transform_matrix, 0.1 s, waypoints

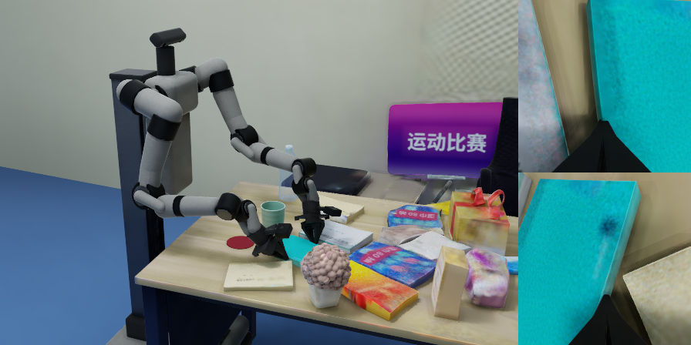R 467 -197 20, 63 30 -71, -3 -91 -41, 0. L 526 -70 15, 26 -47 -84, -49 -82 31, 0. Camera 921 -1649 847, -33 88 -34, 94 35 0
right matrix: 0.775 -0.028 0.631 0.467 -0.279 -0.911 0.303 -0.197 0.567 -0.411 -0.714 0.020; gripper: 0.000
left matrix: 0.833 -0.491 0.256 0.526 -0.336 -0.815 -0.472 -0.070 0.440 0.307 -0.844 0.015; gripper: 0.000

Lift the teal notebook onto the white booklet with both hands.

right matrix: 0.769 0.003 0.639 0.472 -0.284 -0.894 0.345 -0.180 0.573 -0.447 -0.687 0.040
left matrix: 0.828 -0.508 0.237 0.524 -0.335 -0.787 -0.518 -0.092 0.450 0.349 -0.822 0.040
